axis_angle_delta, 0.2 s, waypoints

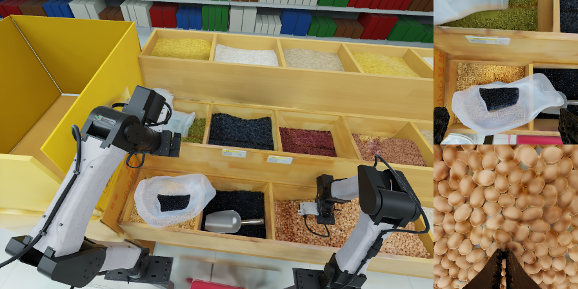R 252 -397 104, -4 -31 -95, 99 -14 1, 6. L 275 246 510, 51 -3 -86, -2 -100 3, 94. Camera -97 65 997, 63 3 -78, 7 -100 2

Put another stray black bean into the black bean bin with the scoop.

right position: -1.1 1.2 0.9; rotation: 0.65 0.69 -0.34 3.0; gripper: 0.2
left position: 0.0 0.0 0.0
